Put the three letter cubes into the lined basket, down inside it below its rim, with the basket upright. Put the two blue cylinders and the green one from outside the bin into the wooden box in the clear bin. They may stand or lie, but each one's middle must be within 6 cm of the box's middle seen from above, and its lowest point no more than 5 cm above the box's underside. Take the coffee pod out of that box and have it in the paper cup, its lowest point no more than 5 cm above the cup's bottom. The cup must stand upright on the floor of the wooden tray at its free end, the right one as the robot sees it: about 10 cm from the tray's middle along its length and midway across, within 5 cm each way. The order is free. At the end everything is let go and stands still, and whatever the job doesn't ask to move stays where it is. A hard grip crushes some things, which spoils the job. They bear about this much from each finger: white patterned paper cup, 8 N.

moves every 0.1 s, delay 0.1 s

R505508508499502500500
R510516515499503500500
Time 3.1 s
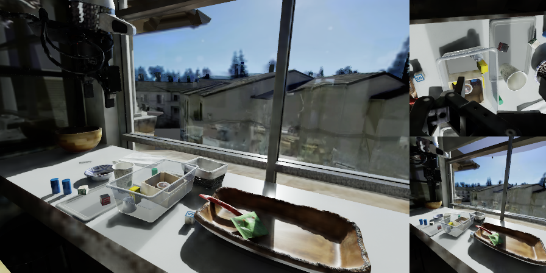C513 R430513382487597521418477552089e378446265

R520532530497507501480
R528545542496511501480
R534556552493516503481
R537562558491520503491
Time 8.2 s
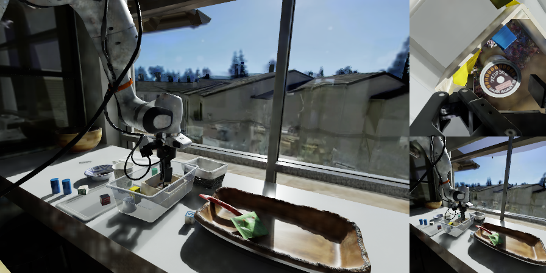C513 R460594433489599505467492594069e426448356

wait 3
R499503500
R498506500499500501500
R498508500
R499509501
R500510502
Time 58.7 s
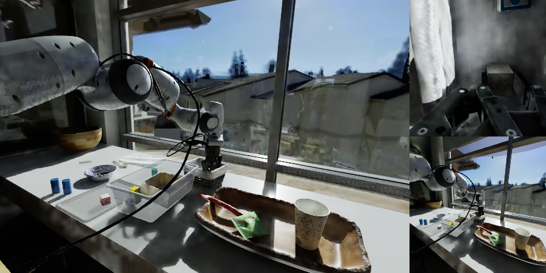C513 R510601473500600501562499578037e441498379

R492424494
R474413492496499499522
R457409488492498497522
R433429488489497493520
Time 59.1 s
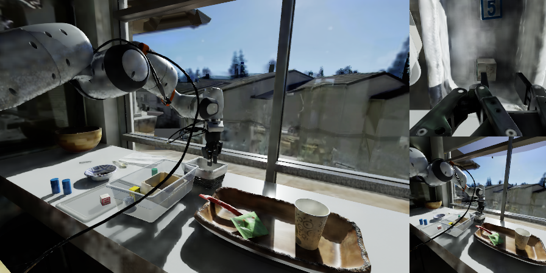C513 R508580477502600504561496579048e436488379

R415451487487497490511
R404476488486498488500
R403492487486498487500
R407499487487498486500
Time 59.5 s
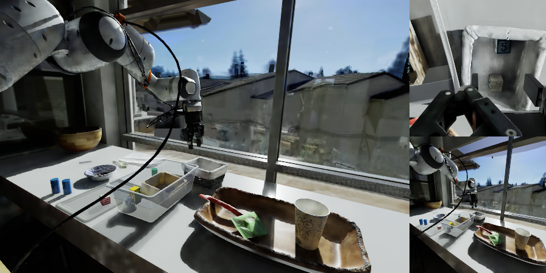C513 R485568481510599496556498583059e424475380

R413500487488498485500
R417500488489498485500
R418500488489499485500
R431516484490500487500
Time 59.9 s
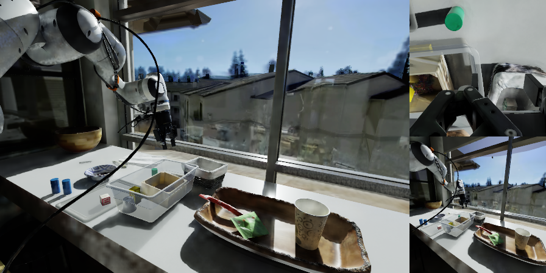C513 R454571484523596487551499586059e407471382

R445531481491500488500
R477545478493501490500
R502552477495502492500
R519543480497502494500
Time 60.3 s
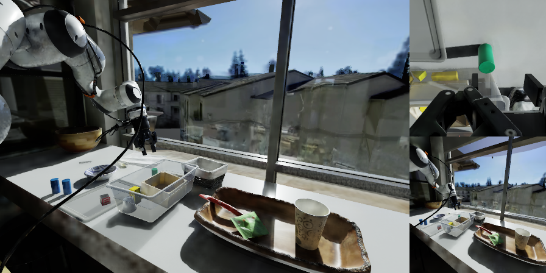C513 R434580482531593481549502587059e397474383

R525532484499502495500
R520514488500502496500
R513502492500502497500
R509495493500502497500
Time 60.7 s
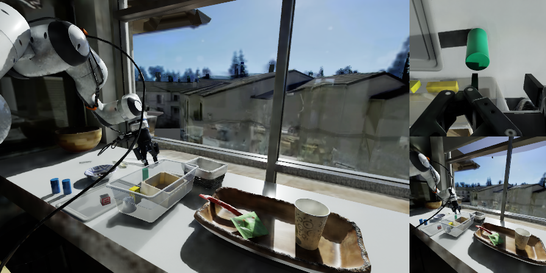C513 R438592479533592479549502587059e396478385

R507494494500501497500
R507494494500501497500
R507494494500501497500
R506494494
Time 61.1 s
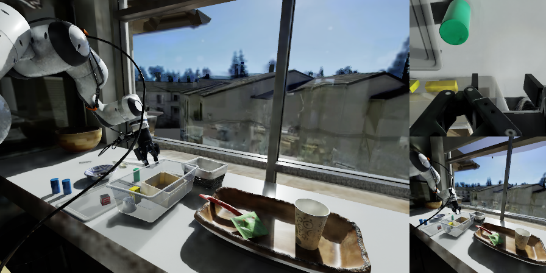C513 R439592478534592479549501587059e396478385

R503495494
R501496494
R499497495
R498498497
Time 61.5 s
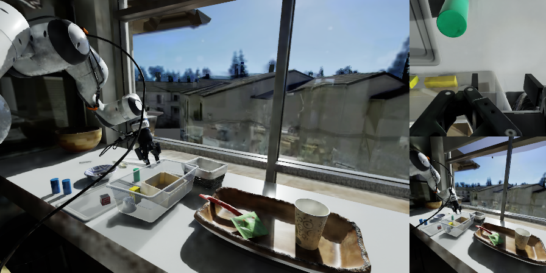C513 R440591477535591479550501587059e396478385

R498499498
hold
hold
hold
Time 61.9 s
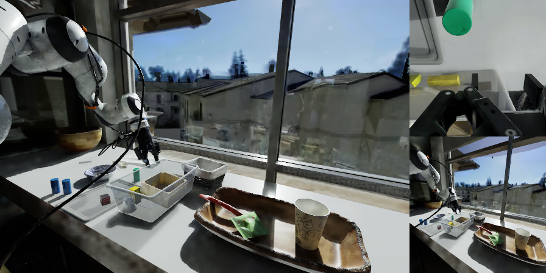C513 R439590477535591479550501587059e396476384

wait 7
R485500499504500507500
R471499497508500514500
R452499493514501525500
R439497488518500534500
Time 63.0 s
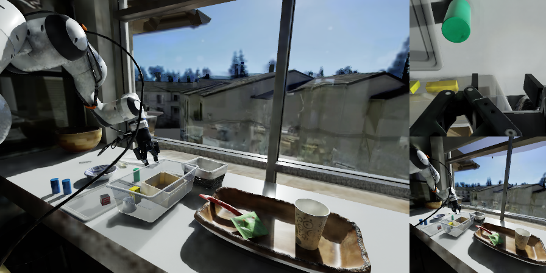C513 R436591478531594484550498587059e397474383

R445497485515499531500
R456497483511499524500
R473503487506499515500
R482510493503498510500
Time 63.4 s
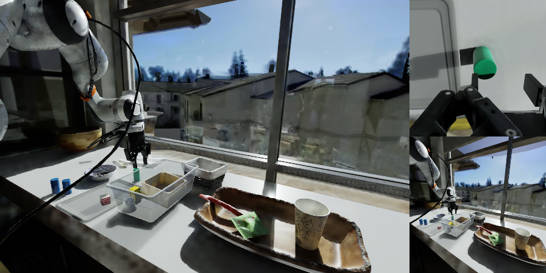C513 R423592476507600498551498586059e401465378

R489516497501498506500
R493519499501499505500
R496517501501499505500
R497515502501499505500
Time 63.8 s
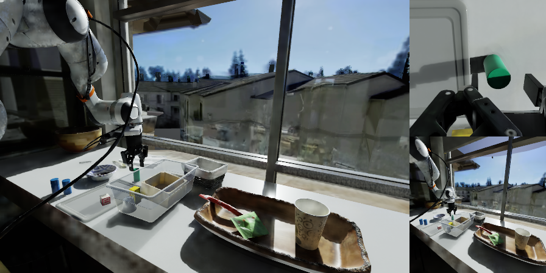C513 R420595474504600499551499586059e401464377

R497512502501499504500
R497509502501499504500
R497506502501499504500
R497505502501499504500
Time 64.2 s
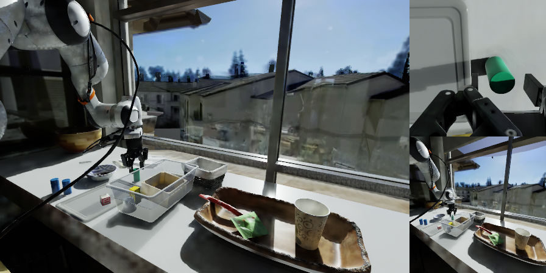C513 R420598474503600499551499586059e401465378

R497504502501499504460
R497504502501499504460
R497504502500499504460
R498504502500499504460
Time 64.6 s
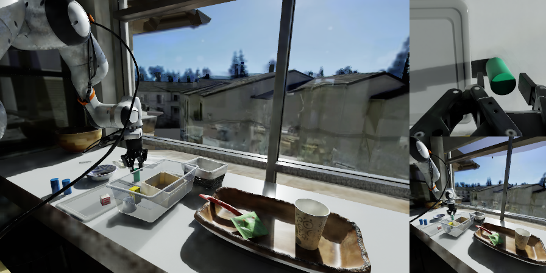C513 R419598474502600500551499586038e402465378

R499503502500499502463
R499502502500499501471
R499502502500500500471
R499502502500500500471
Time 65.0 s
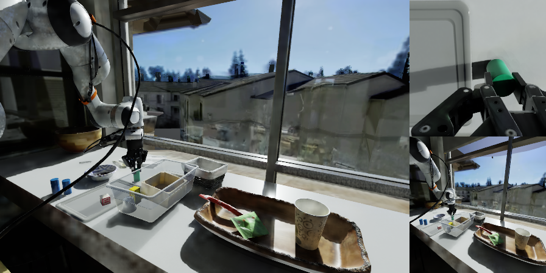C513 R419599474500600500550500587030e403465378

R499502502
R499502502
R499502502
R500502501
R500489499
R500475496
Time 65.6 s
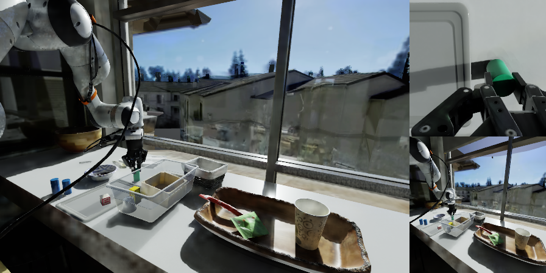C513 R419598475500600500550500587030e403465378

R500448496
R500423494
R509403485499500501490
R519393476499500501490
R541410458499500502490
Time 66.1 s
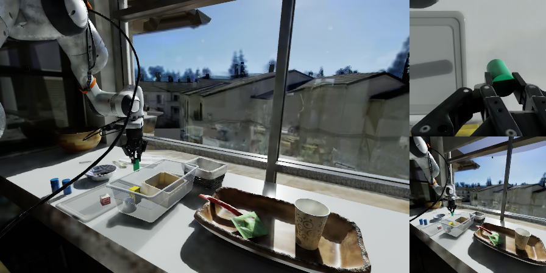C513 R419583477498600502550499586030e403459373

R558432442499500503490
R571464431499500504490
R576487427499500505490
R574500426500500505490
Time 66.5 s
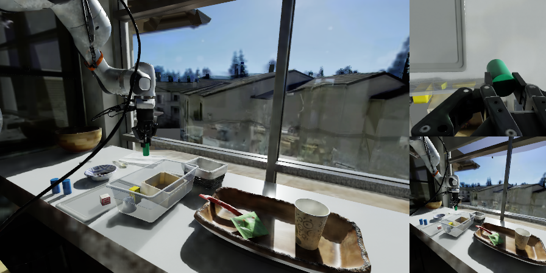C513 R440564465495600503550500586030e409447361

R571505428501500505490
R566507433502500504490
R562508436502500504490
R550512446502500503490
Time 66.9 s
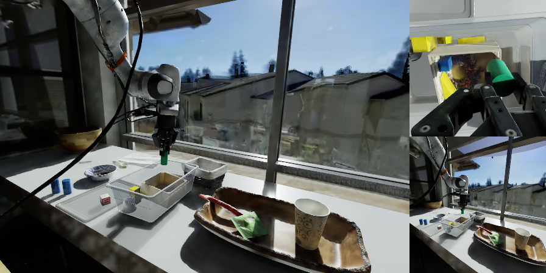C513 R461569449491600502550503586030e416445356

R539516455
R521517470
R508519482
R500512490
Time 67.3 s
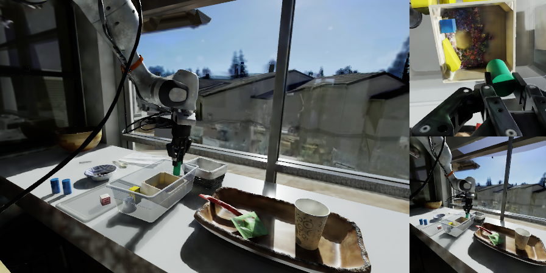C513 R474574438488599504550503586030e421445355

R498506494
R498499495
R498495495
R498493495
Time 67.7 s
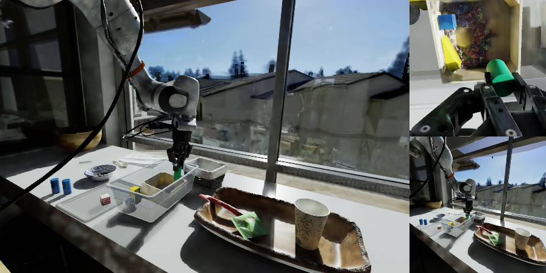C513 R474578437488599503550503586030e422446356

R497493495
R497493495
R497494495
R497494495
R498496496
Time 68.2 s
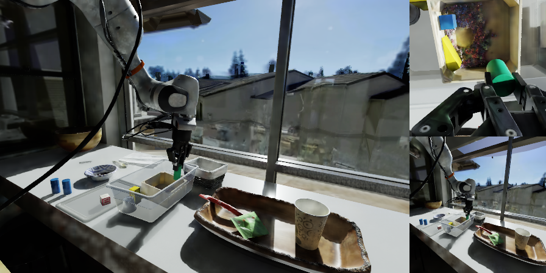C513 R474578437488599504550502586030e421446355

R499498497
hold
hold
R502502500
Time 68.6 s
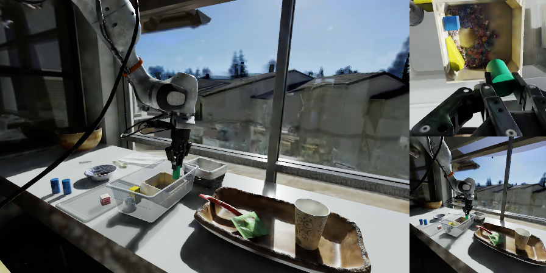C513 R473576436488599504550502586030e421445354

R502501501
R502501501
R501501502
R501501502
R501501502
R501501501
R502501501
R501513503
R501524505
R499539506
R496550507
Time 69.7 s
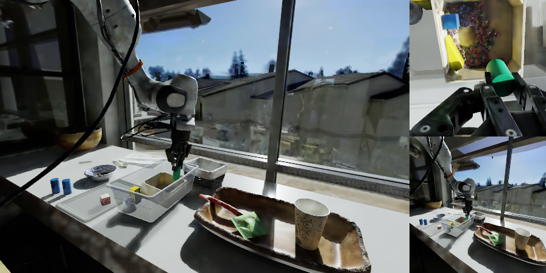C513 R473579436489599504550502586030e421446356

R495549507
R495543507
R497529507
R498517507
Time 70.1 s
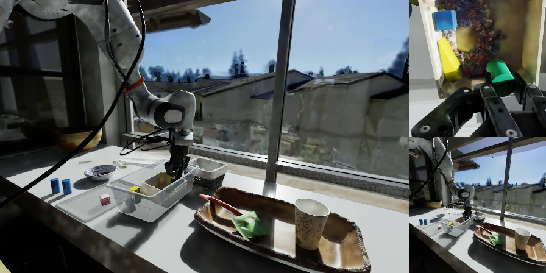C513 R472592435490599503550502587030e423451362

R499508507
R499504506
R498502506
R498502505
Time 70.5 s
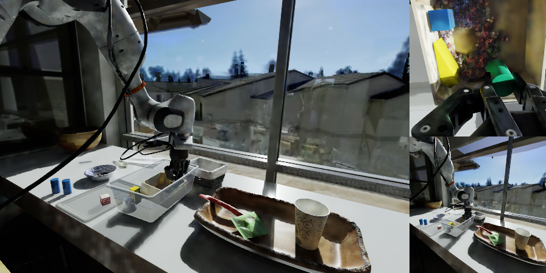C513 R472595436490599503550502587030e423453363

R498503505502500502514
R498503505502500502509
R498503504501500502509
R499502503
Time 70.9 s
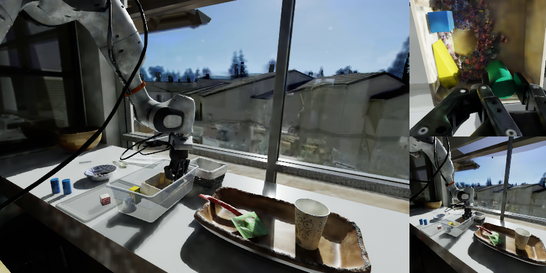C513 R471595436489599504550502587039e423453363

R500502502
hold
hold
hold
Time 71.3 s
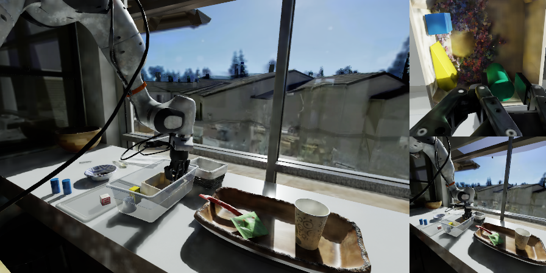C513 R472596437489599504550502587039e424453364

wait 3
R499487497
R498475494
R486455494
R475437492
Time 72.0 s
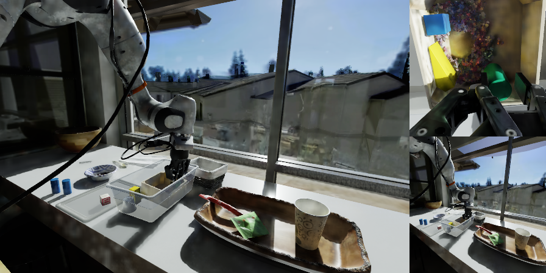C513 R471593438488599505550502587039e423451362

R451438491499499498520
R429447488498498497520
R412467488497497496518
R405483489497497496509
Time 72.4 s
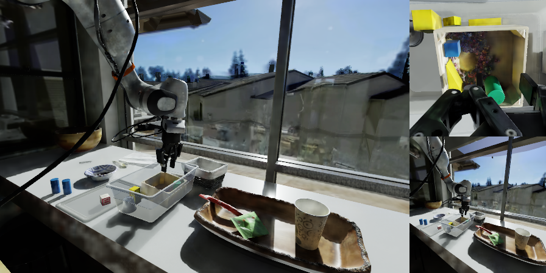C513 R456578441488599506546501589058e416444355

R406493489497496495500
R411497491498496494500
R414498491499496494500
R415497492500496494500
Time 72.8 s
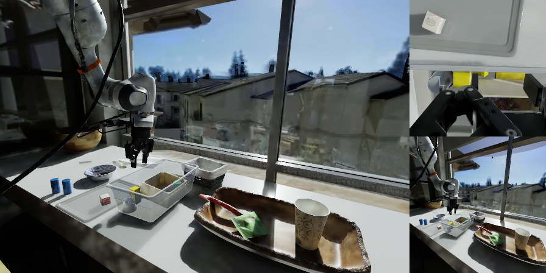C513 R427577441490599502540503592059e407440350

R416496493500496494500
R416495494500496493500
R416495495501496493500
R416495496501496494500
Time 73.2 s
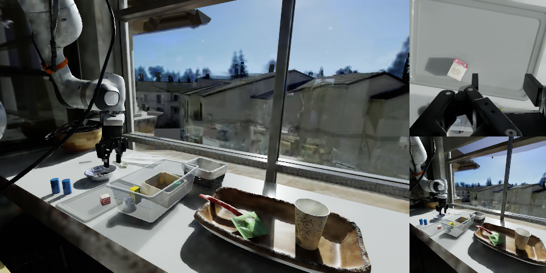C513 R403577441493600500534503594059e401439349

R417497496501496494500
R418499498501496495500
R424507501501497495500
R429516504501498495500
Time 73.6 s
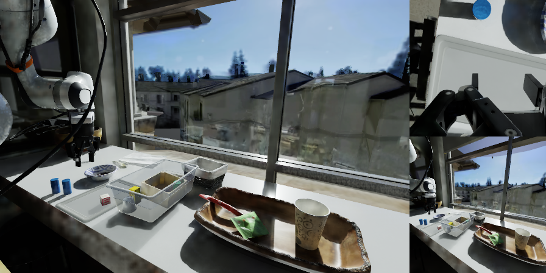C513 R376577440496600499528502596059e394439349

R447529505501499495500
R462539506501500496500
R480539507501501497500
R493535507501502497500
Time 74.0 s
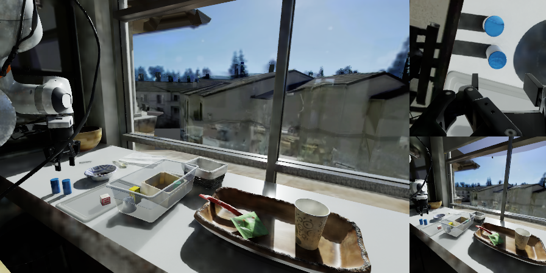C513 R359583440498600499524502597059e388442354

R499522507502502497500
R501511506502502497500
R501503505502502498500
R501499504502502498500
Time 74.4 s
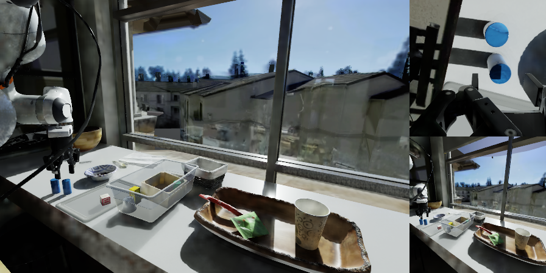C513 R357590441498600498524503597059e386446359

R502499503502502498500
R502500502502502498500
R502500501502502498500
hold
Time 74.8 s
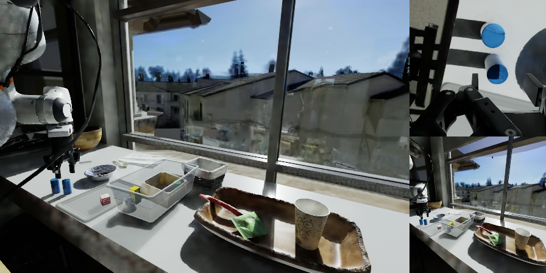C513 R357590442499600499525502597059e386446359

hold
hold
R501501498
R501501498
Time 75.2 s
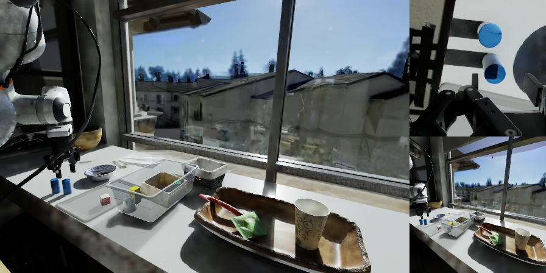C513 R358590442500600500527500596059e386446359

R501500498
hold
hold
hold
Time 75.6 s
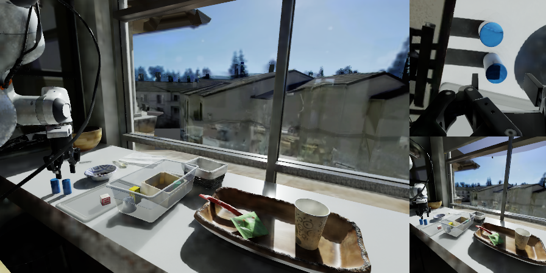C513 R358590442500600500527500596059e385447359

hold
R498508500
R497516501
R497523501
R498527501
R498524502
R499518502
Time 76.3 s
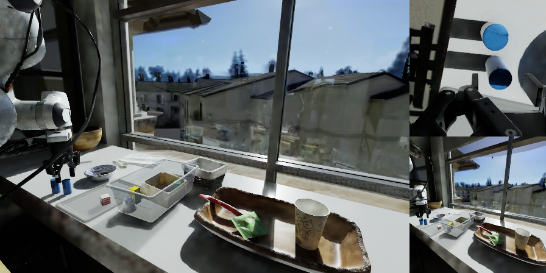C513 R357595441500600500526500597059e384448361

R499512503
R499507504
R499504504
R499503504
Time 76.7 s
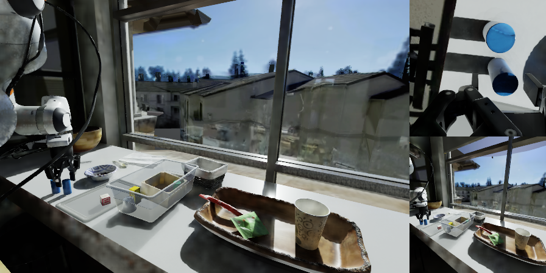C513 R358599440500600500526500597059e384450363

R499503503500500500460
R498503503500500500460
R498503503500500500460
R499503503500500500460
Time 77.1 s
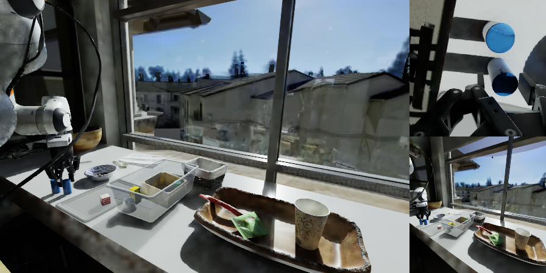C513 R358599440500600500526500597042e384450363

R499503503500500500463
R499502503500500500471
R499502502500500500471
R500502501500500500471
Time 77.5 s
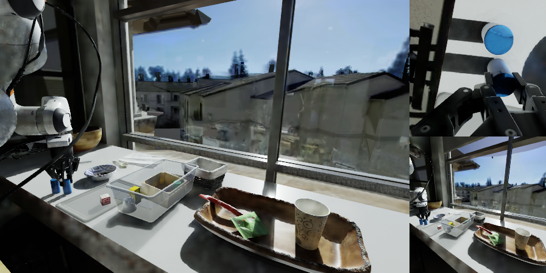C513 R357599441500600500526500597030e384450363

R500502500
R500502500
R500502500
R500502500
R502490497
R503478495
R513457494
R523437493
R544427489
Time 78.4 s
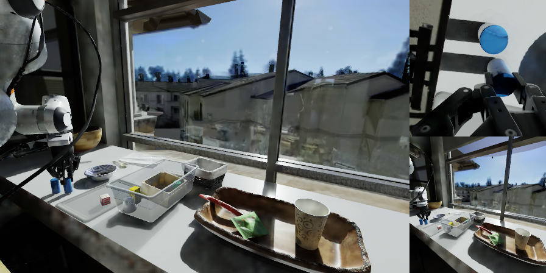C513 R358596442500600501527499596030e385449362

R562425483
R578438477499498503490
R587451473499497504490
R588462471499497505490
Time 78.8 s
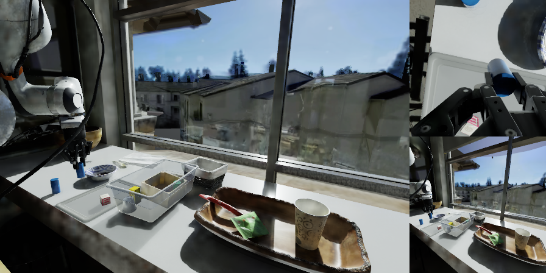C513 R375580444501600502528498596030e391441353

R584468471500497505490
R580470473500497506490
R577470474500497506490
R576469475500497507490
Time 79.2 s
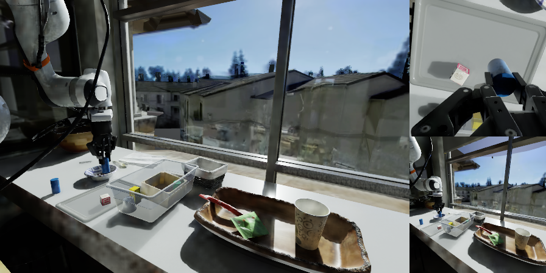C513 R406573440499600502528498596030e401436344

R575469477501497507490
R575469478501497507490
R574470479501497507490
R574471483501497507490
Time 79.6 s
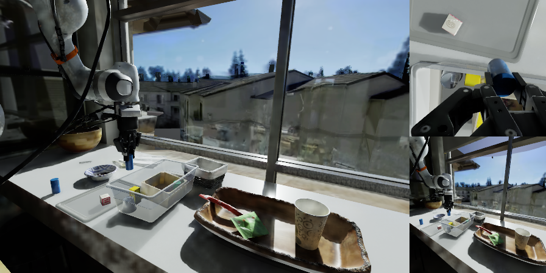C513 R429568436496600503528498596030e406435341

R574474486501497507490
R569489491502497507490
R564504495501497506490
R542523499501497506490
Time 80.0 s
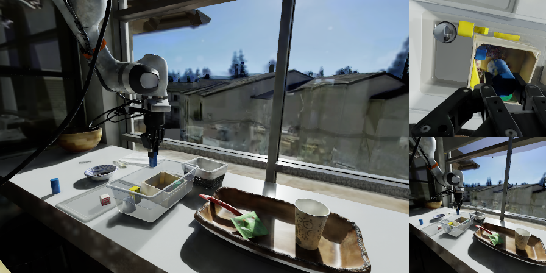C513 R454563432493600504529498596030e411435340

R523537502500496505490
R506536504500496504490
R498530507501497503490
R495515507502497503490
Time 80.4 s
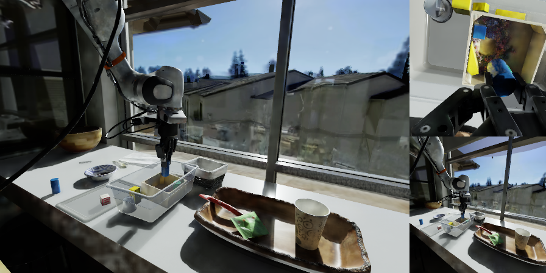C513 R463573431491600502528500596030e415439348

R495502507503497503490
R496494506504498503490
R496490505504498503490
R495491503504498503490
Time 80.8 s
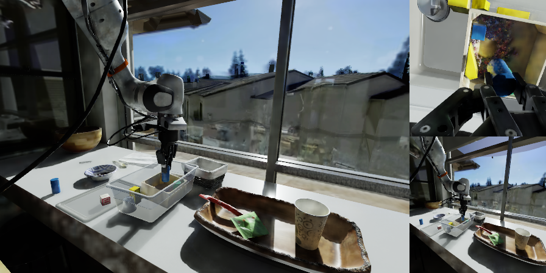C513 R463578432491600501528501596030e416442352

R495491502503498503490
R496492501503498503490
R497492500502499502490
R497494498
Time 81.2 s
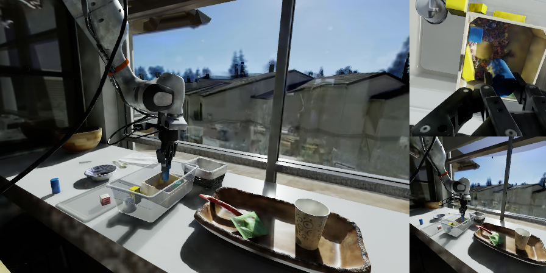C513 R463577433490599504527499596030e416441351

R497496497
R496499496
R495501495
R496501496
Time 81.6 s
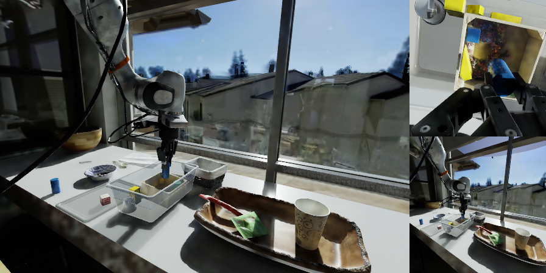C513 R463575433489599505526498596030e416441350

R498501497
hold
hold
hold
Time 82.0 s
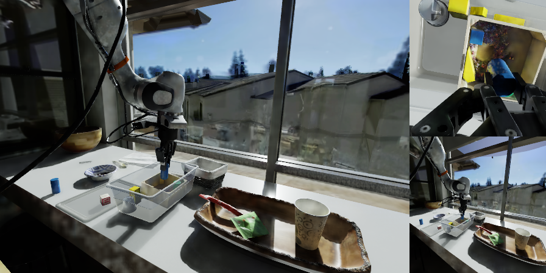C513 R462576433489599504526499597030e416441350

hold
R500511502
R500523504
R498538505
R499551507
R501552508
R503549507
